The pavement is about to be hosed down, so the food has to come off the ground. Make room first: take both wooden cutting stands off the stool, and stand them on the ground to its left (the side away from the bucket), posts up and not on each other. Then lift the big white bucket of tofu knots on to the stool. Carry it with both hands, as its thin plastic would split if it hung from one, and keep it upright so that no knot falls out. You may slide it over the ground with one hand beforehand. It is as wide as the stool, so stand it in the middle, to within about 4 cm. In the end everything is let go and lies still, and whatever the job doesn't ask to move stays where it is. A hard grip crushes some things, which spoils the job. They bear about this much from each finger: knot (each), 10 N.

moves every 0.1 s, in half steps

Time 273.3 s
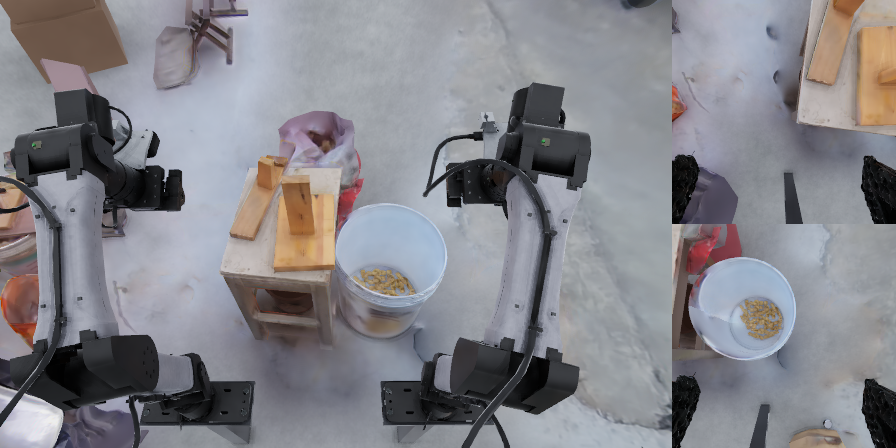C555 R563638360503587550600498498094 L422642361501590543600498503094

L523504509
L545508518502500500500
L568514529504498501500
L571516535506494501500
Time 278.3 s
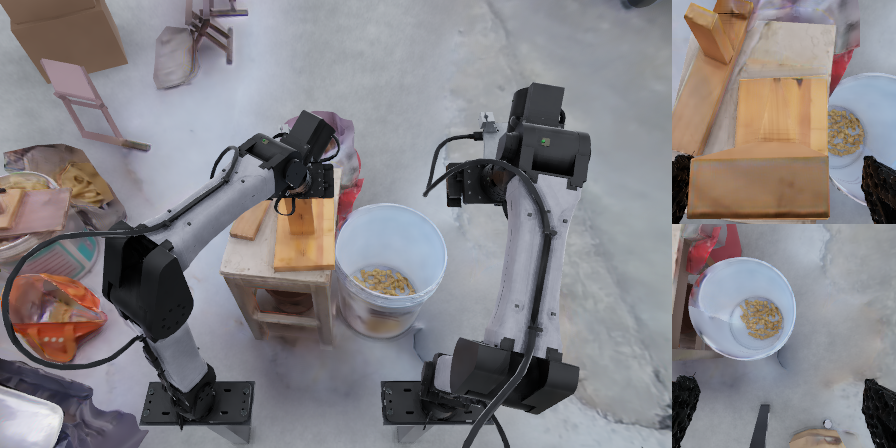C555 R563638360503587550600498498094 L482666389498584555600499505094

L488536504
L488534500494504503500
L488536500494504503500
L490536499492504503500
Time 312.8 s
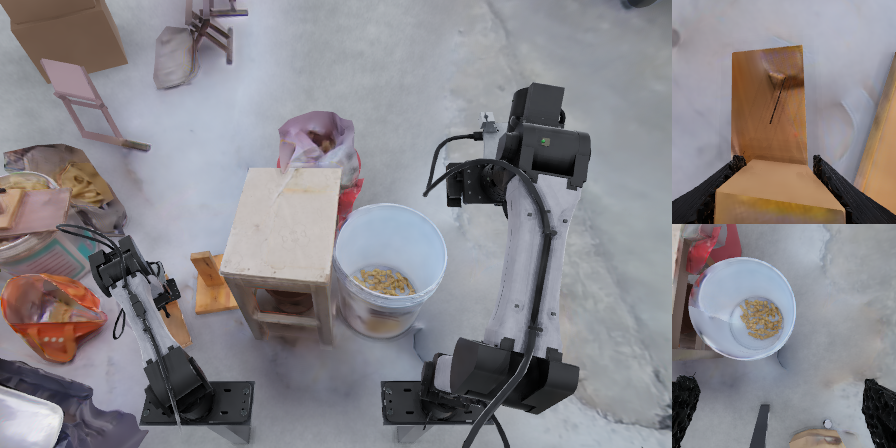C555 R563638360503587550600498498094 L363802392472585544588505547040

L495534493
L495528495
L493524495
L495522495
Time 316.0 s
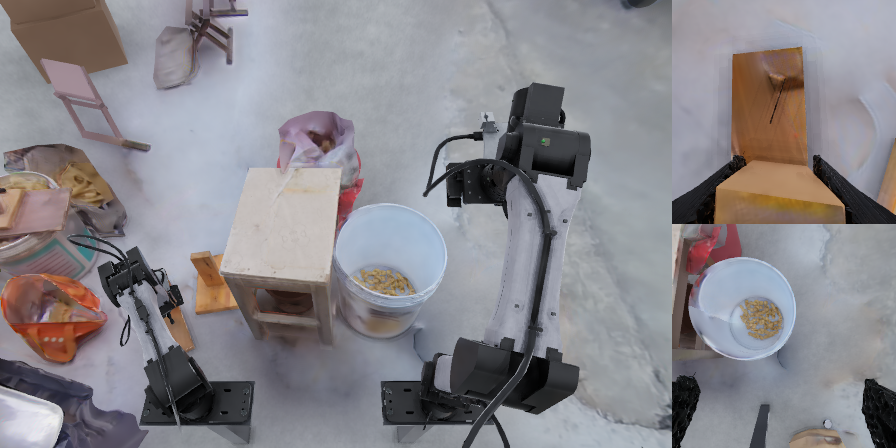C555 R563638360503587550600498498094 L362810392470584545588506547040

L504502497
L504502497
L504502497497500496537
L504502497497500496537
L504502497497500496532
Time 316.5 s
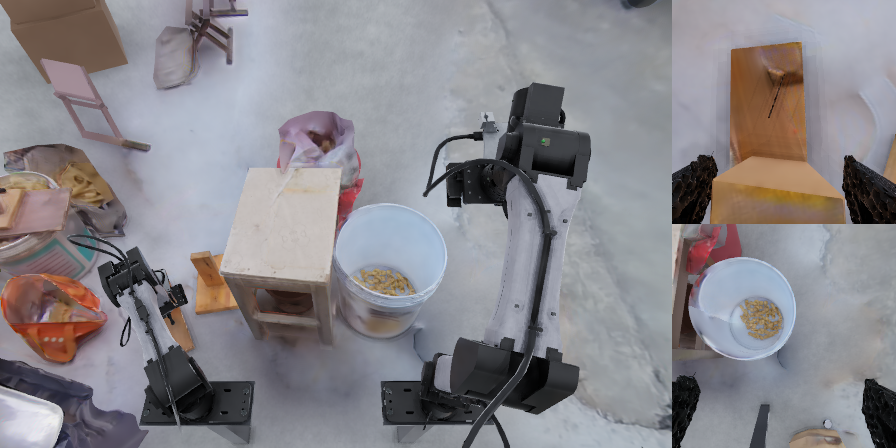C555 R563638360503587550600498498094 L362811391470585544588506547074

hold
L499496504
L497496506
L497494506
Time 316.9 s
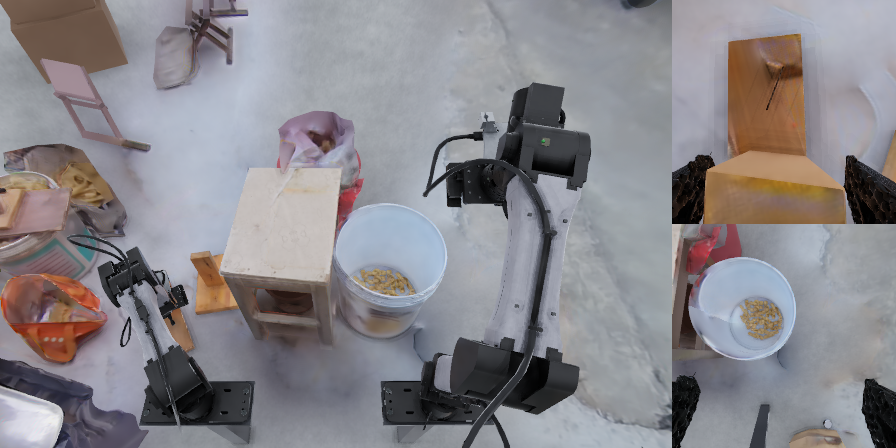C555 R563638360503587550600498498094 L363811390471585543588506547075

L497466504
L498436500
L496406503
L478372529513500508500
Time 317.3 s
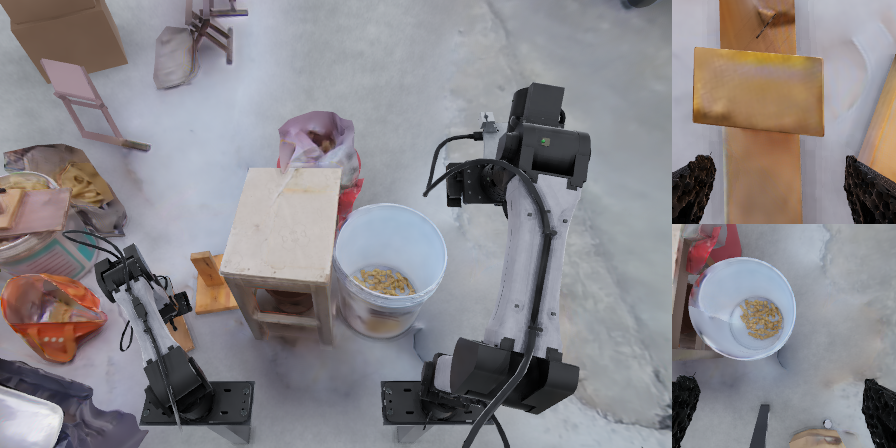C555 R563638360503587550600498498094 L369809383476590537588505547075

L466356549520500512500
L464378551520500513500
L477388543520500512500
L492392533515500510500
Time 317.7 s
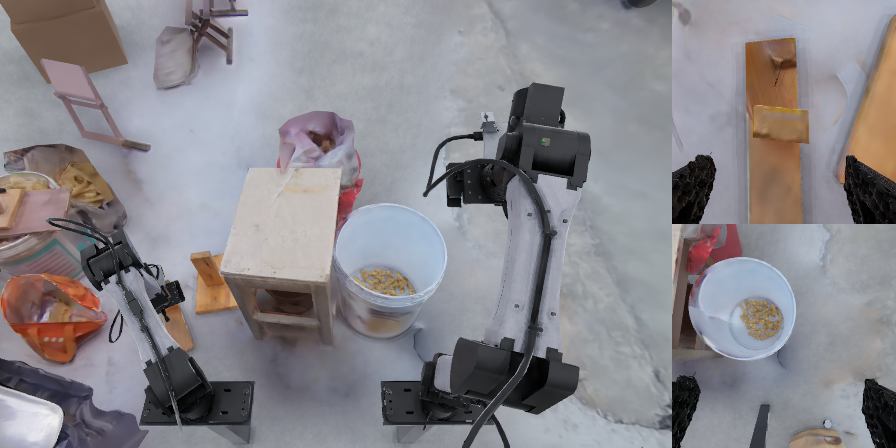C555 R563638360503587550600498498094 L367795385473588540588505547075

L503384526515502508500
L491394540517500510500
L492388549520500512495
L503388550519500510495
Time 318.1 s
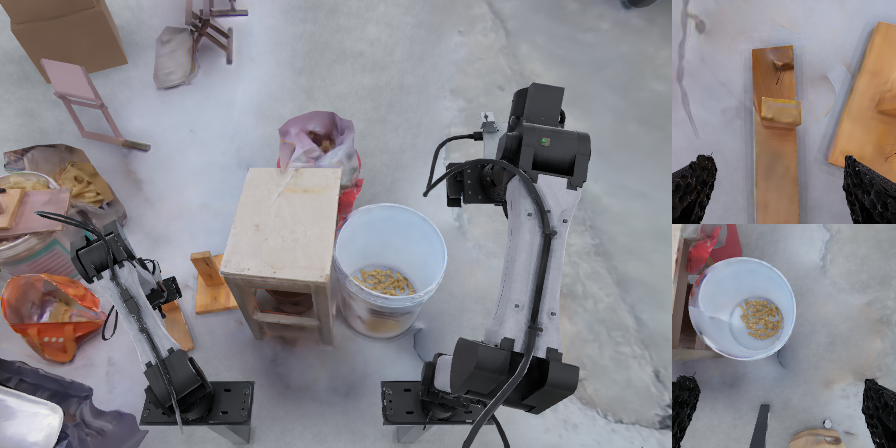C555 R563638360503587550600498498094 L368784383473588540588505547074

L518382542517500508500
L510398543517500508500
L509396541517498508500
L513396535515498508500
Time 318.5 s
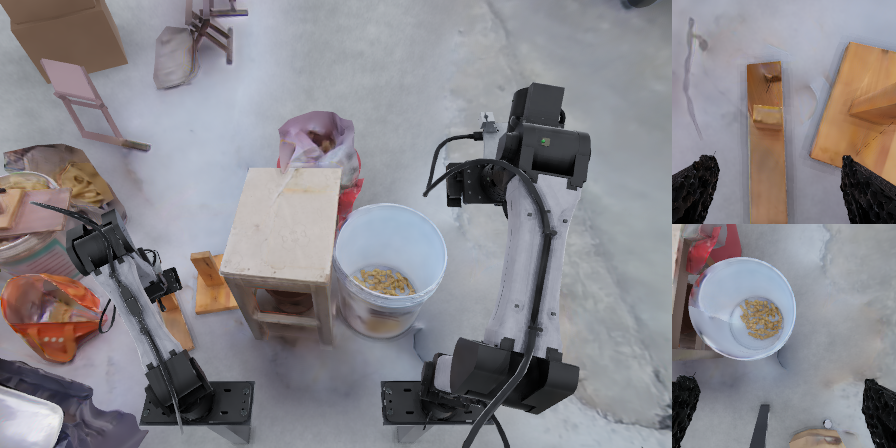C555 R563638360503587550600498498094 L373772385474586543589504546071

L522388529513498506500
L515402534513498506500
L516404530511498507495
L523408519508498503495
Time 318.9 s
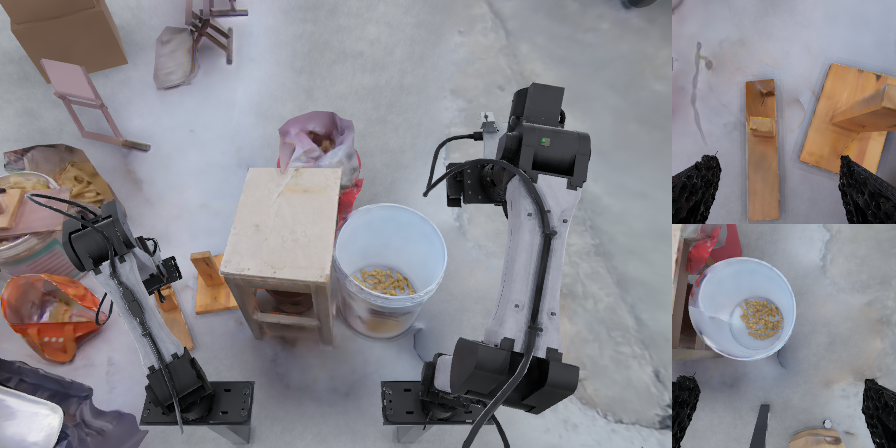C555 R563638360503587550600498498094 L377758387472584547589504546068

L534402510506498501500
L524414517506498503500
L523410519508496503500
L528412512506496503500
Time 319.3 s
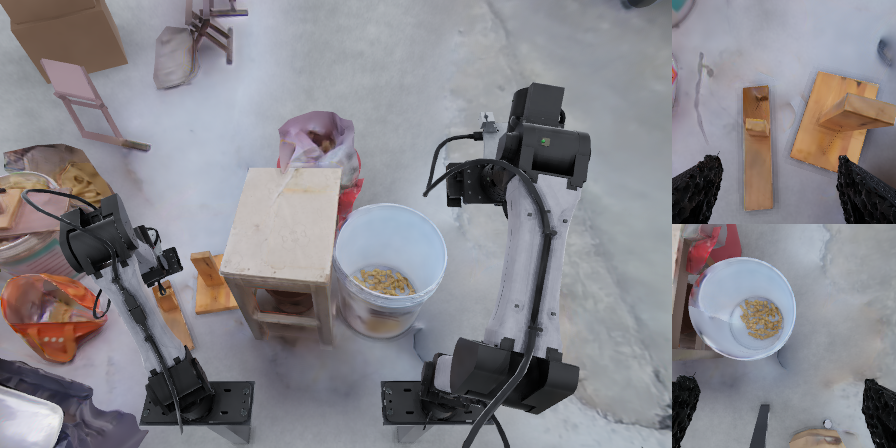C555 R563638360503587550600498498094 L381747387472583548589503546067

L535404505506496501500
L528416510506498501500
L526414511506496501494
L529416506504496501494
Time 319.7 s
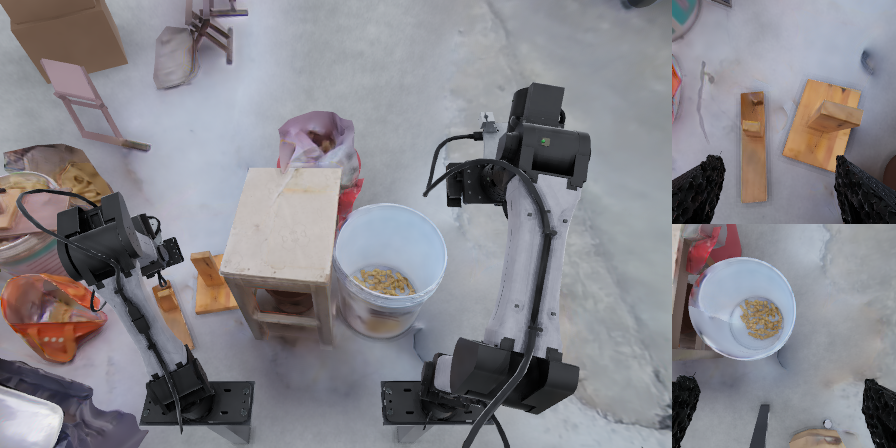C555 R563638360503587550600498498094 L384736388472582550589502546064

L538408501
L531420504
R501510508502498500500 L531420502506496501500
R502518514 L532422498
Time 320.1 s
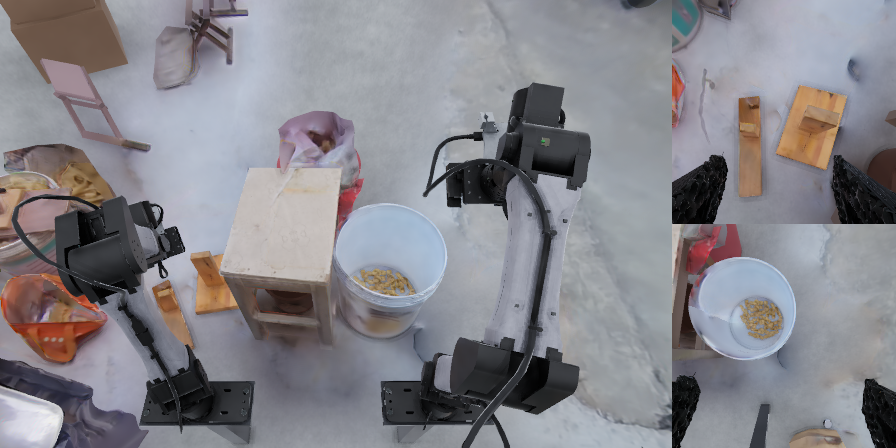C555 R563639360503587549600498498094 L390724389472581551589502546062

R503528522504496501500 L540412497
R501518522506494501500 L531422502
R502522532510492501494 L536424501506498501494
R503526540514490502494 L542424500504496501494
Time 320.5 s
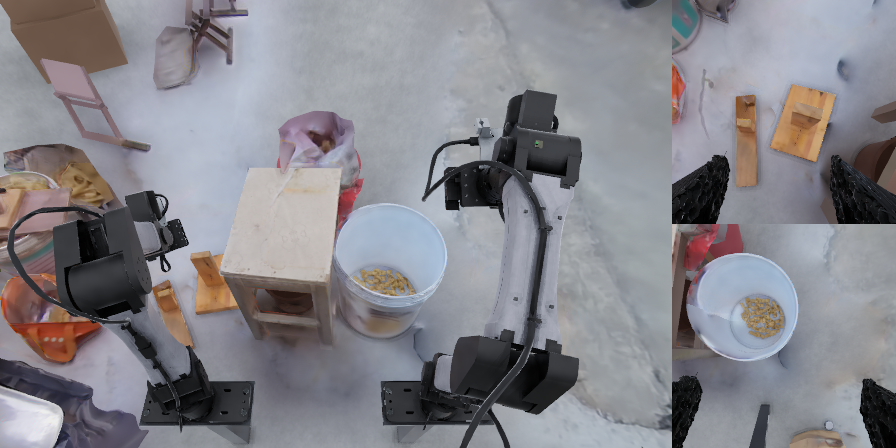C555 R563644363501588548600499500090 L395714388473581551589501545058

R504538546514488502500 L555412503506496501500
R503524540514490502500 L543422506508496501500
R502518544518490502495 L547430506510494503500
R502522546518488502495 L555438507510494503500
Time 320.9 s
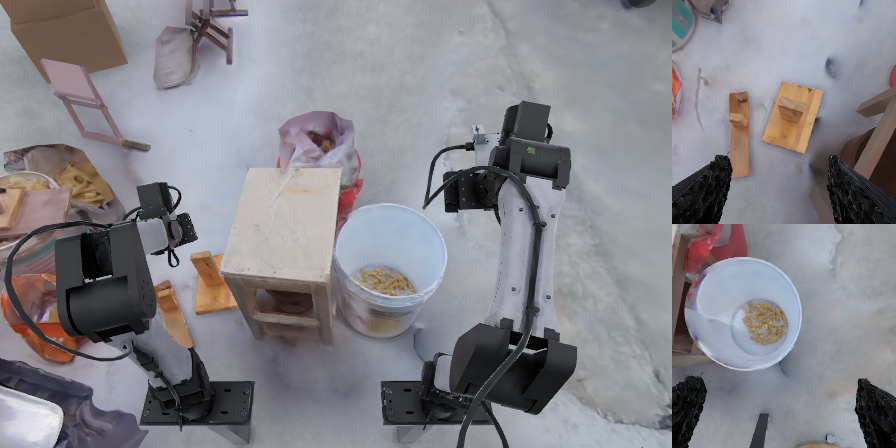C555 R564651367498586550600500503086 L404707387474582552590501544056

R504534548516488502500 L574434508510496503500
R504522542516490502500 L557440507510494503500
R504522546516490502495 L555452503510492503500
R505530550516488502495 L559462502512490502500
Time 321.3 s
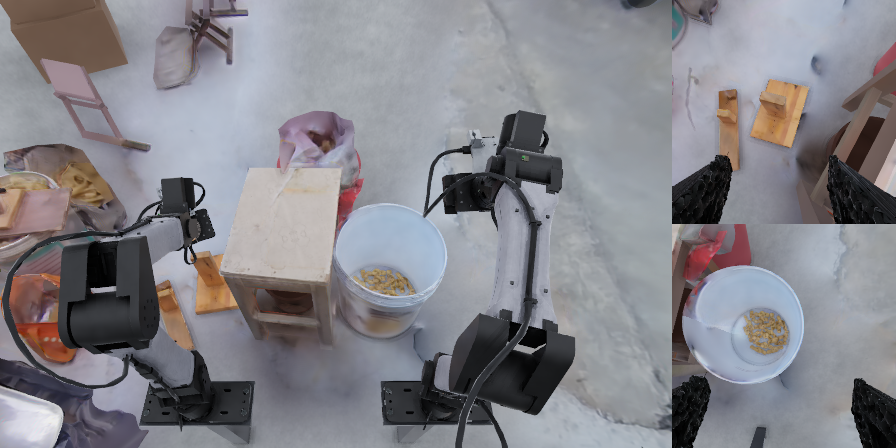C555 R564655371496584553600501506082 L414703387474581552590501543056

R505542552514488502500 L577462504512492502500
R504536546510490503500 L561466502512490502500
R504534548512488502500 L556470499512488502500
R505532550514488502500 L558470496512488502500
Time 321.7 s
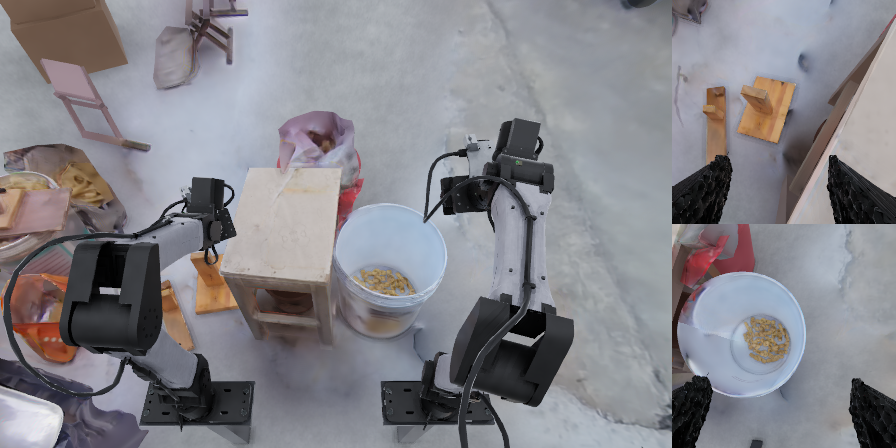C555 R565662377493582556599502511080 L428702386474580554591501542056

R505544552515488504500 L576470496514490502500
R504536544512490502500 L558470498512490500500
R504534546512488502492 L557470501514488500500
R504532548514488502492 L559470502514488500500
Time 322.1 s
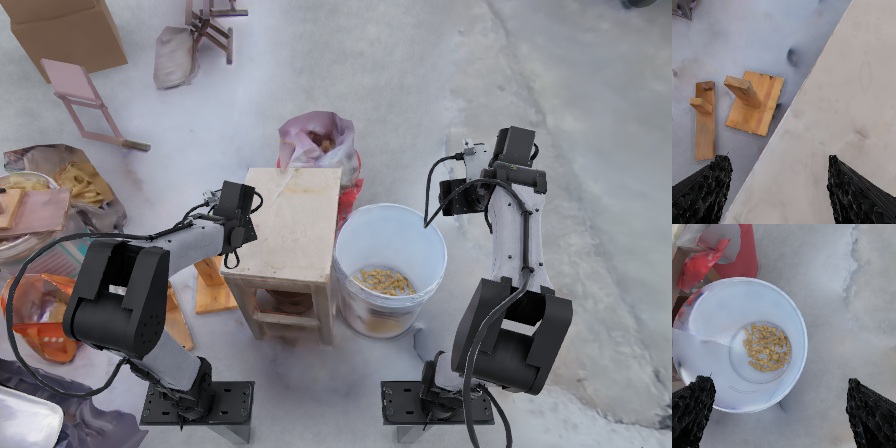C555 R565669382489581558599502515075 L439702384474580555591501542056

R505542552515488504495 L577468506514490500500
R504538542512488502500 L564468512514490500500
R504536544512488502495 L560474512512488500500
R504534546514488502500 L562480508510488503500
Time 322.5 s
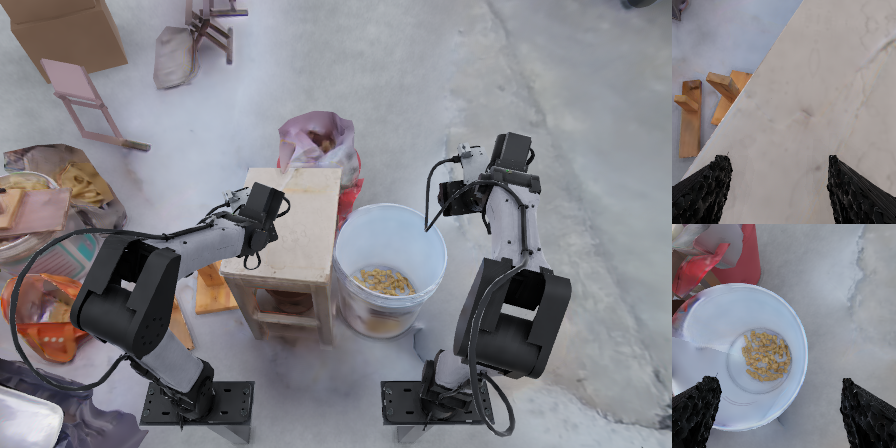C555 R566675387486579560598503519069 L451700384475578557591499542056

R505542550515488504500 L579482504510490503500
R503538540511490505500 L563480506510490503500
R501536540512488502500 L559480504510490503500
R502536544514488502500 L563480504510488503500
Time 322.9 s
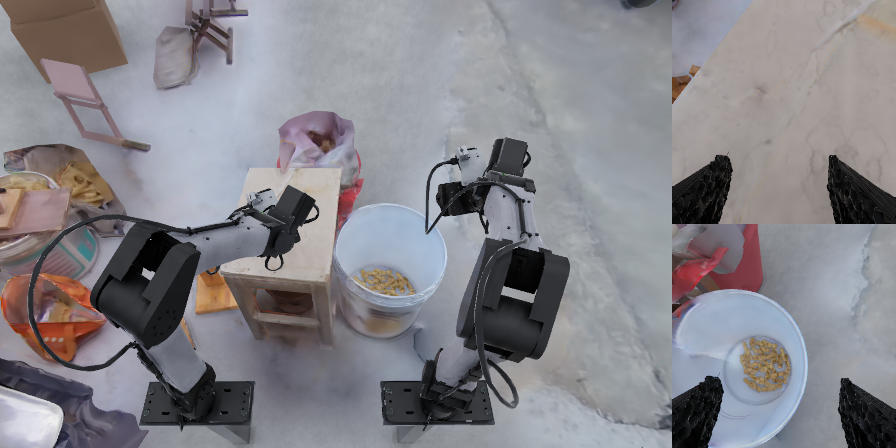C555 R567681393483577562597504522068 L463700383474577558591498542056

R502544546515486504500 L579480504510490503500
R503540538511488505500 L563482504510492503500
R503538538512488502492 L559482502510490503500
R501538538514488502492 L561484500508490503500
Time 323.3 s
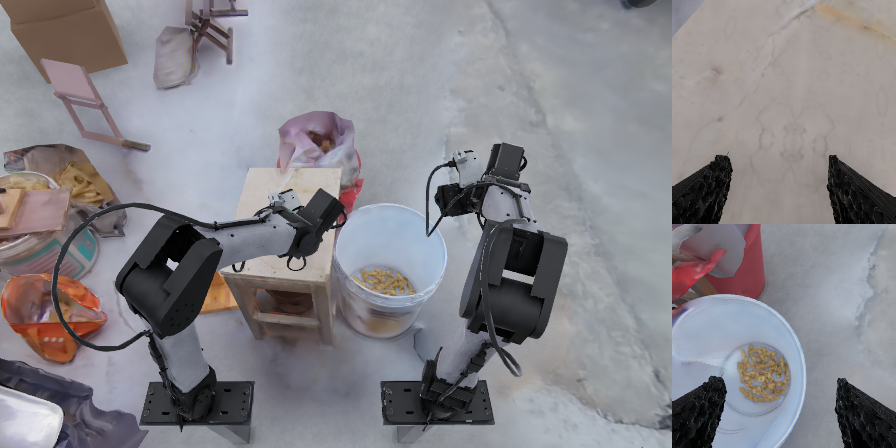C555 R567688398480574564596504526062 L475700383475576559590497543056

R502546542512488502500 L581484499510492503500
R500542532510490503500 L564484500508494503500
R502542532510490503500 L562484498509492505500
R502540534512490502500 L562484498509492507500
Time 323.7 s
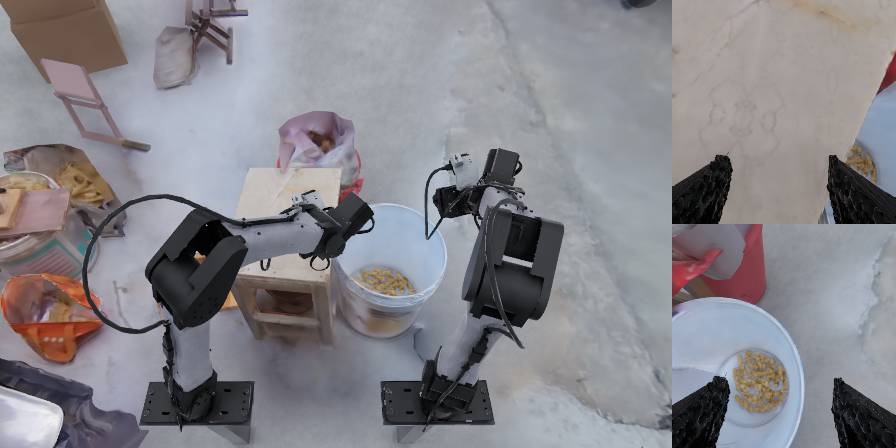C555 R568694402477573565596504529060 L488699383475576561590495543056

R503550538513490504500 L578486498511492507500
R502542530508490503500 L562488494509494505500
R502542528510492503495 L558490494509494507500
R502542528510492503495 L558492494509492507500
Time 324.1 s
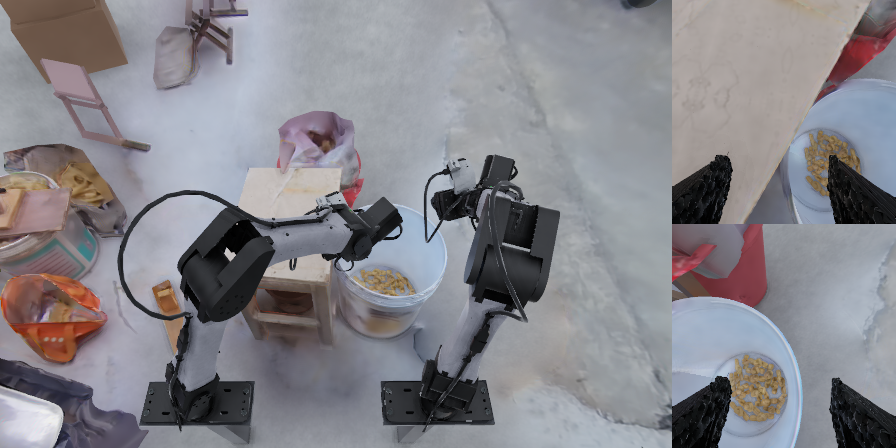C555 R568702406475571565595505532057 L500699382476575562590494543056

R502550532510492503500 L574494496509494507500
R501544524508492503500 L559494492509496507500
R501544524508492503500 L547512492507496509500
R502542528510492501500 L542530494507494509500
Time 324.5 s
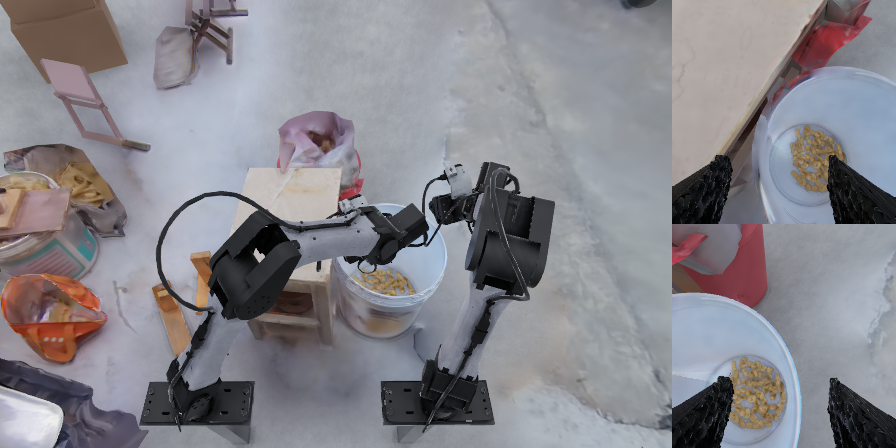C555 R568710409473571565594506533056 L511701381476574563590493543056

R502552530510494501500 L552548497509494509500
R501540526510494501500 L540538495507496507500
R501534526510494501500 L524544495509498507500
R502532528512494500500 L508544501509496505500
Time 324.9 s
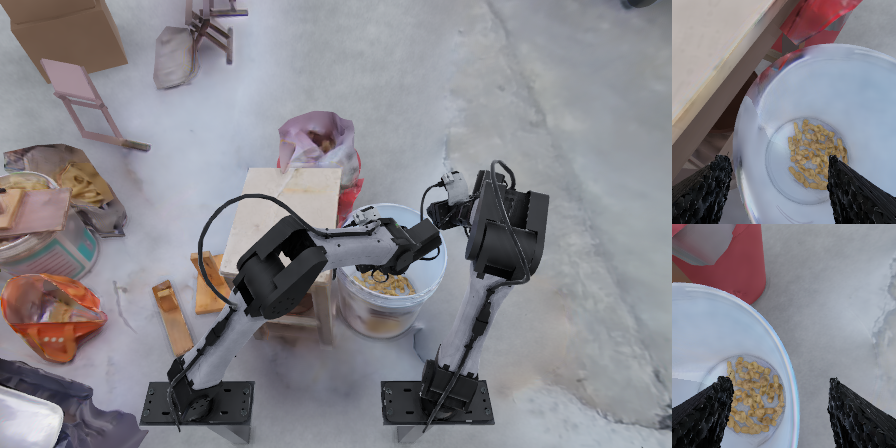C555 R569718411472570565594506534056 L517710380474574562590495544056

R500536528510494501500 L507550507511496505500
R499536526508496501500 L507558507510498503500
R499518526510496501500 L507544505510498503500
R502508528512496500500 L503536504510498503500
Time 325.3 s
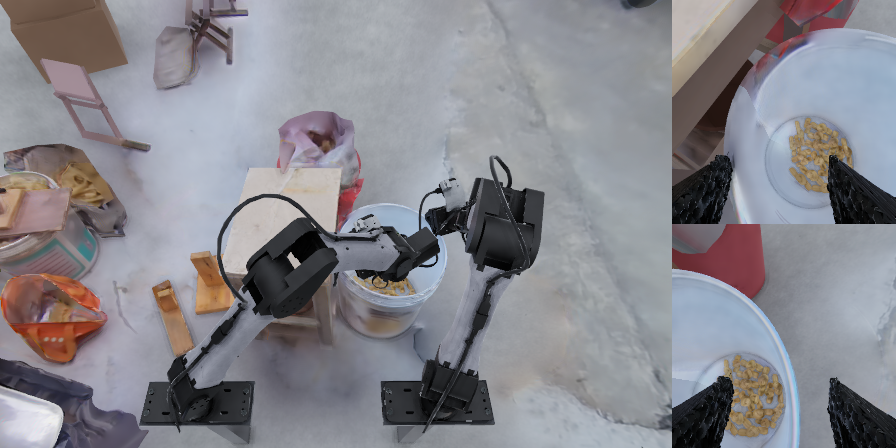C555 R569724411472571565594506534056 L517718381473574562590496544056

R502506528512496500500 L503530504510498503500
R499510526510496501500 L498532502508498503500
R499512520508496501500 L496530503509498505500
R499510520506496501500 L494530501509498505500
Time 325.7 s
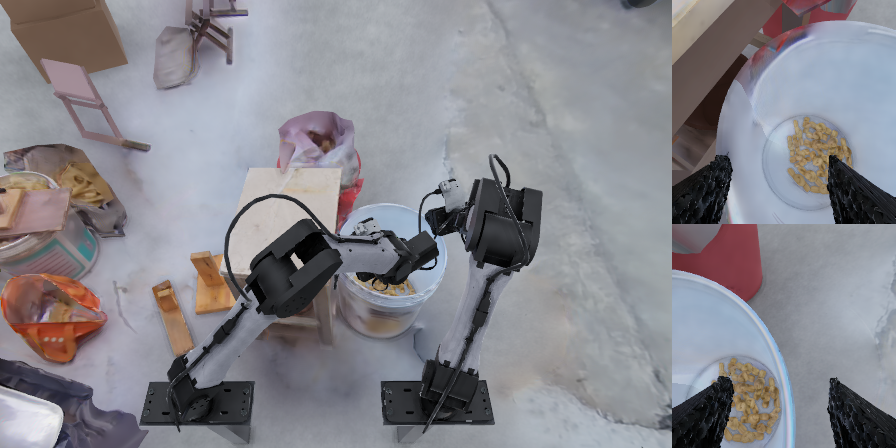C555 R569726413472570566594505534056 L518721381474573563590495544056

R499508520506496501500 L494528501509498505500
R499508520508496501500 L494528501507498507500
R498510518508496501500 L494526503507498507500
R498508514506496501500 L494520503507498505500
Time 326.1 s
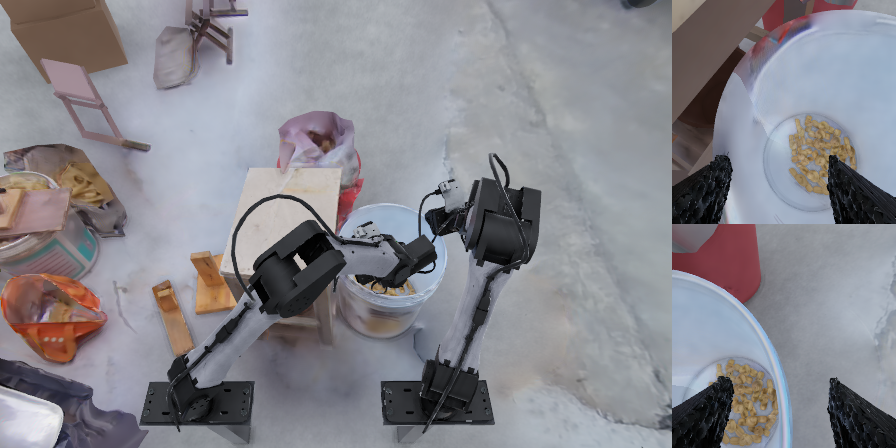C555 R570728414472570566594505534056 L518725381473574562590495544056

R498504514506496501500 L496510503509498505500
R498500514506496501500 L496506503509498505500
R498500514506496501500 L494506503509498505500
R498500514506496501500 L494506503509498505500
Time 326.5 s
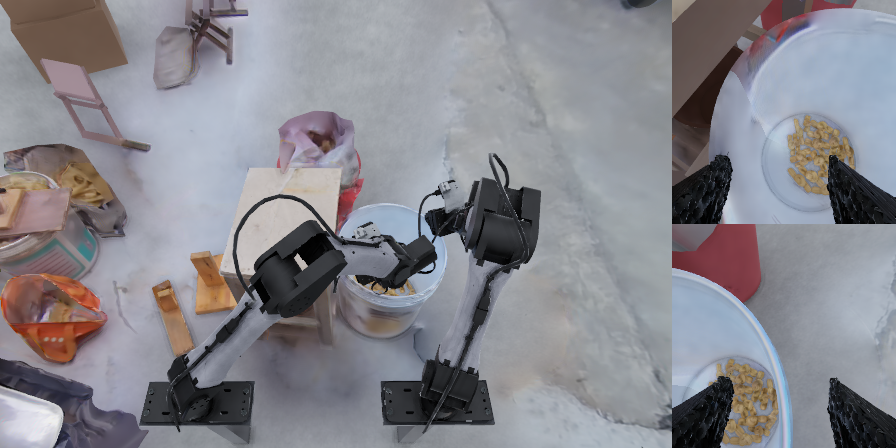C555 R570728414472569566594505534056 L518725381474573563589494544056

R498500514506496501500 L492506501509498505500
R497498510506496501500 L492506499507498505500
R497498506 L496506499503500506500
R497498504 L500504498
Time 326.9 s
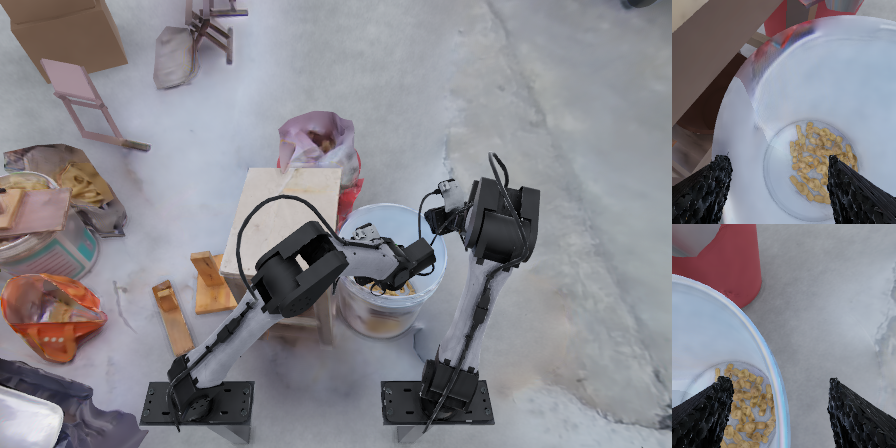C555 R569728415471568568593504535056 L516726381471571565589495545056

L504500497
L506496499
L506496499
L504496501
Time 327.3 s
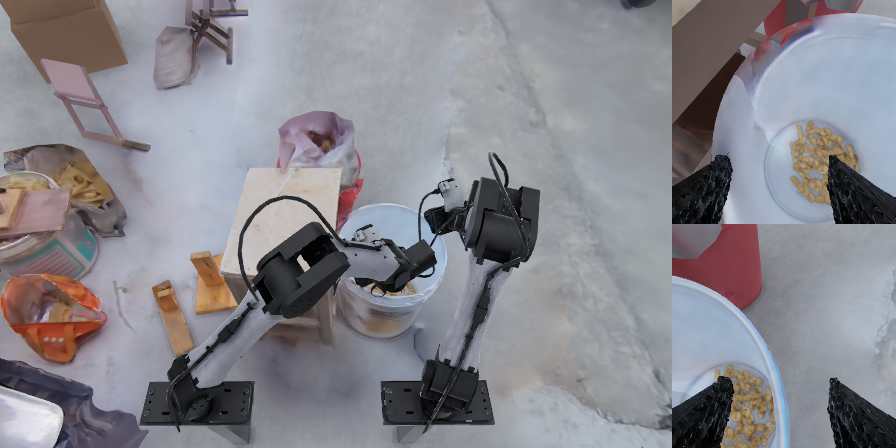C555 R569728416471567568593504536056 L517726381471570565589495545056

L504496501
L504496501
L502496502
L504496501
L504496501
L504496501
L504496501
L502496502
L502496502
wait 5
R500514500
R500528500
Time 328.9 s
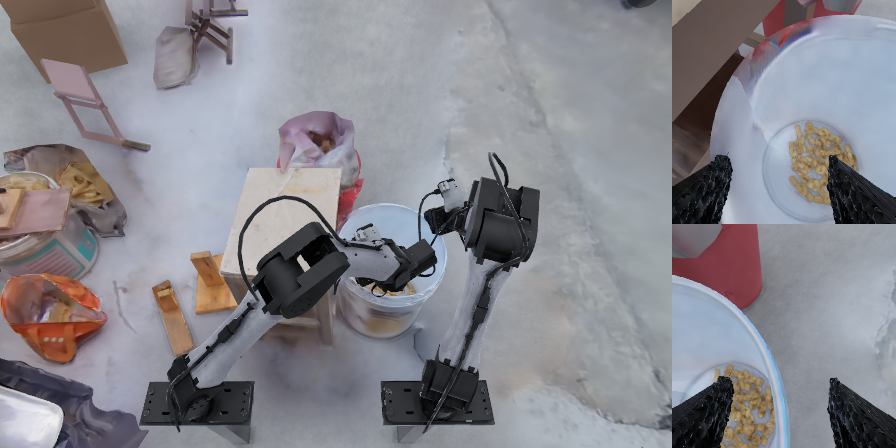C555 R569729415471567568593504536056 L517726381472570565589495545056

R500546500
R502548502
R503540506
R503526510
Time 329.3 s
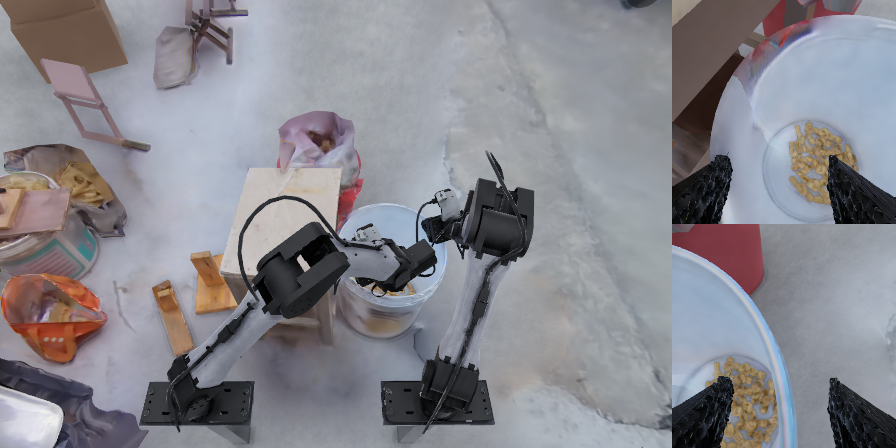C555 R569738414470569566593506536056 L517726381472570565589495545056

R504516512
R503506510
R503506508
R503508506
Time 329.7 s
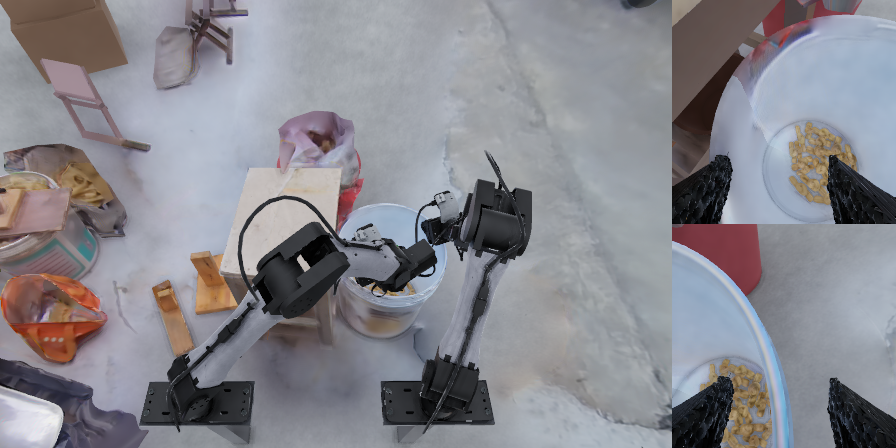C555 R569740415470568567593505536056 L517726381472570565589495545056

R503512504
R502510502
R502510502
R503510504
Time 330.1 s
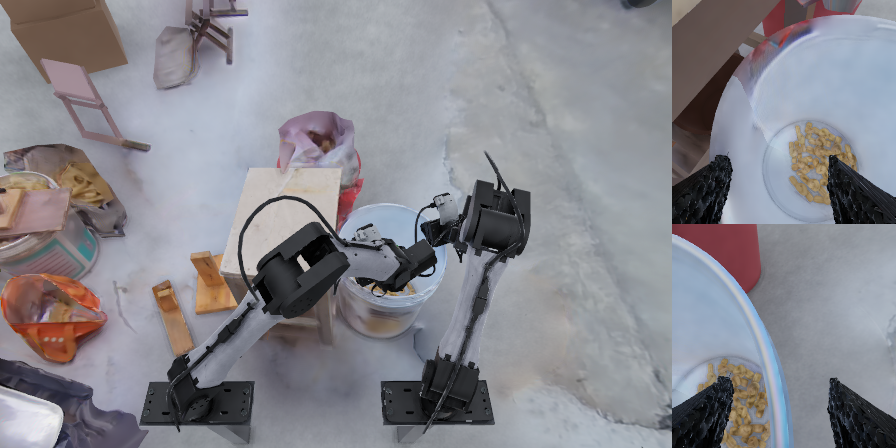C555 R569742415470568567593505536056 L517726381472570565589495545056

R503508504
R502504502
hold
R501498504
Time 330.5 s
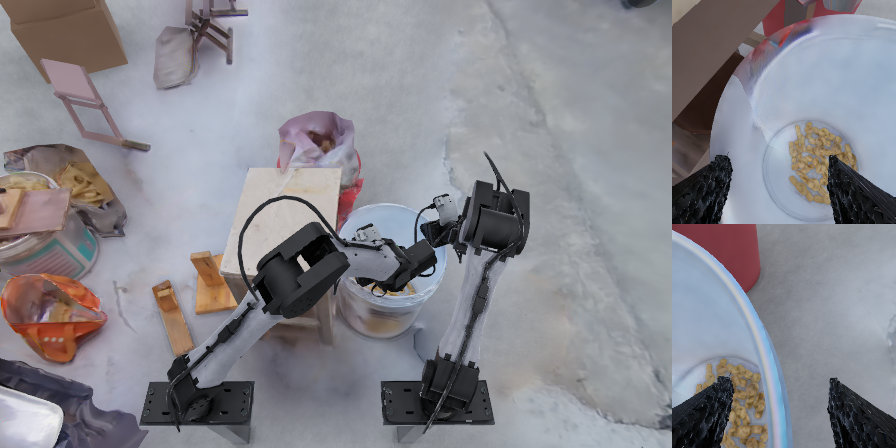C555 R569743415471568567593505536056 L517726381472570565589495545056

hold
R500500502500502500460
R502502500500502500460
R511504494500502500463
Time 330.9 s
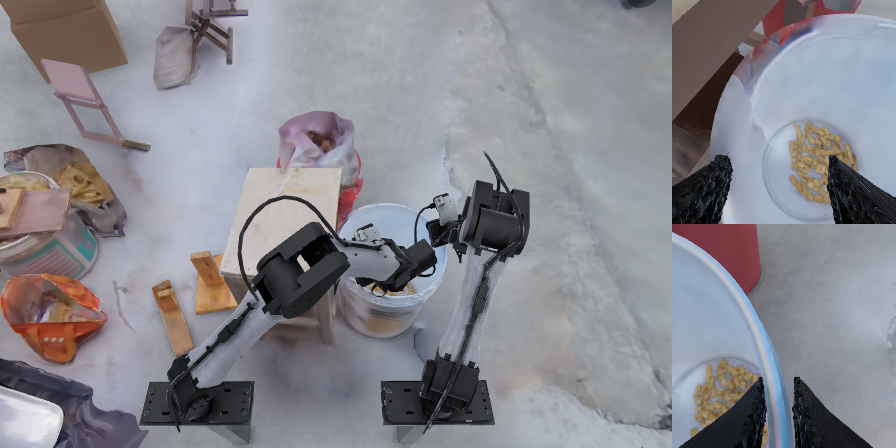C555 R569743416469567568593505537013 L517726381472571565589495545056

R523504491500502500483
R550502481498504500492
R571502474498506498492
R573504472498506498492
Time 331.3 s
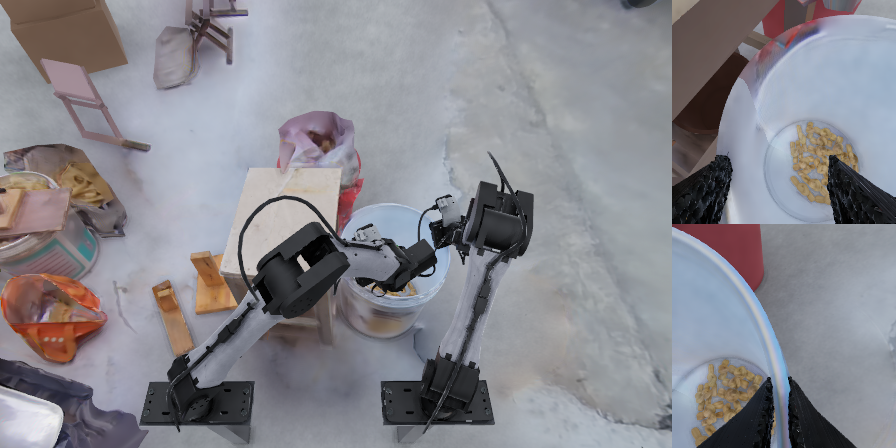C555 R572743414468566568592506538009 L517726381472571565589495545056

R575504472496504497492
R565504473496502497492
R553506473496500497492
R545504472
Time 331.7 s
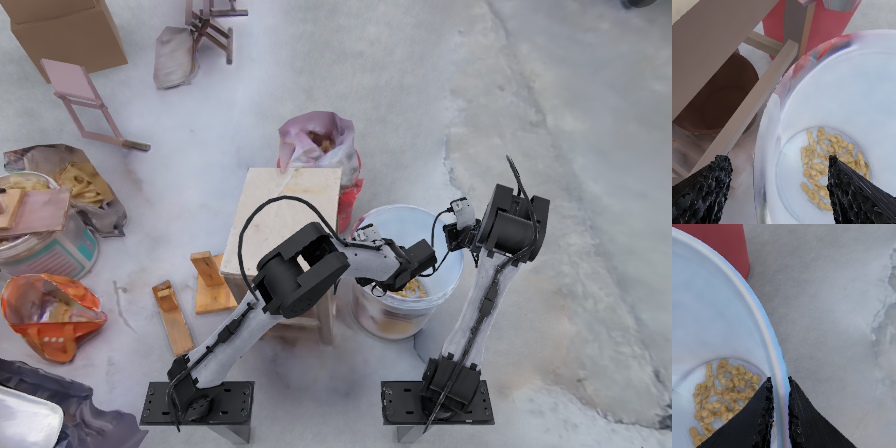C555 R580743412470566569593505535009 L517726381472571565589495545056

R537504473
R533506475496498499492
R531506476494496499492
R531506476494496499492
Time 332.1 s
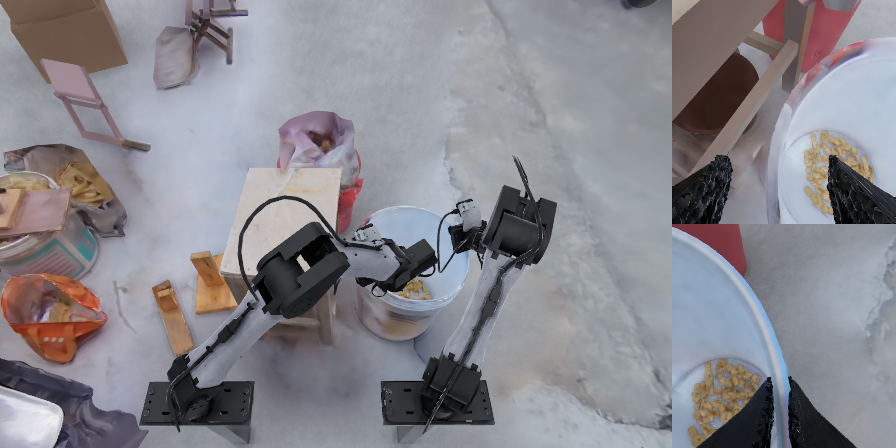C555 R583743411470566569593505535009 L517726381472571565589495545056

R531506476
R529504476
R523504477
R517504480
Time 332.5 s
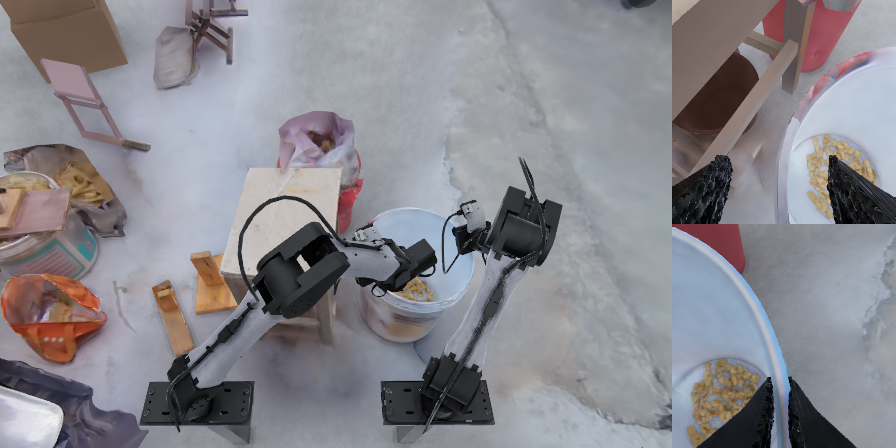C555 R586743410470566569593504537009 L517726381472571565589495545056

R514504482
R514504482
R514504482
R512504482
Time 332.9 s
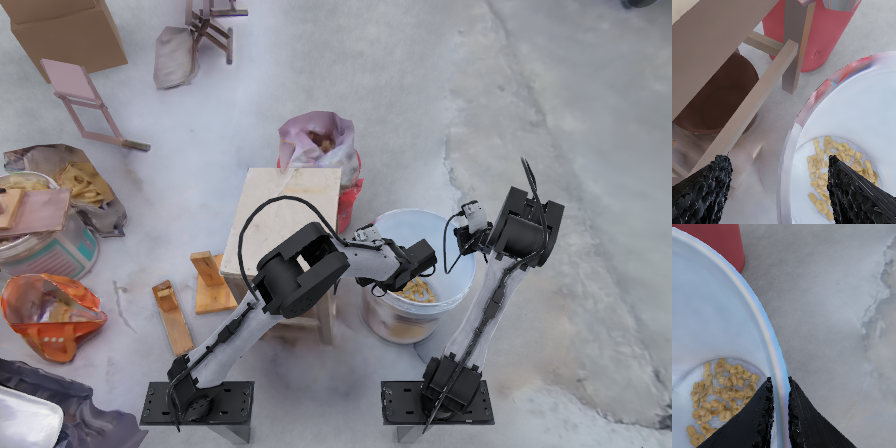C555 R587743410470566569593504537009 L517726381472571565589495545056

R506504485
R501504490
R497504492
R497502494
R497502494
R497502494
R497504494 L504516501
R497502494 L506532501
R497502494 L510552503
